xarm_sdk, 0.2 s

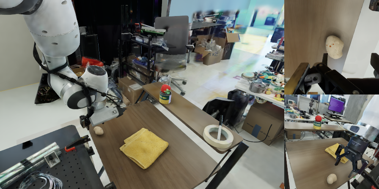R 410 223 87, -7 28 -96, -99 -12 4, 75. Camera 286 -435 649, 44 73 -52, 85 -52 0
arm.set_servo_cartesian([410.3, 223.3, 86.6, 177.7, 16.6, -83.5])
arm.set_gripper_position(719)

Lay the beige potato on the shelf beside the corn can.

arm.set_servo_cartesian([424.9, 233.2, 72.1, 179.8, 18.1, -81.0])
arm.set_gripper_position(722)
